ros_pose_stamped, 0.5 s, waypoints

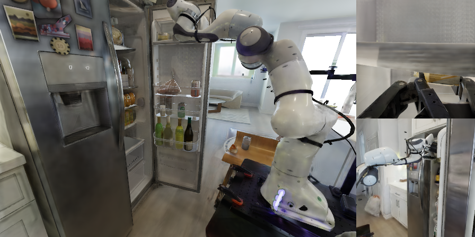R 691 -362 1489, 21 -93 -32, 98 22 0, 37. Camera 80 633 1254, 55 -78 -30, -81 -58 2
pose: {position: {x: 0.6910, y: -0.3618, z: 1.4889}, orientation: {x: 0.507, y: 0.634, z: -0.365, w: 0.455}}
gripper: {position: 0.0371}

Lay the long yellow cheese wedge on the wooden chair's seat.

pose: {position: {x: 0.6887, y: -0.3538, z: 1.5116}, orientation: {x: 0.493, y: 0.641, z: -0.359, w: 0.466}}
gripper: {position: 0.0000}
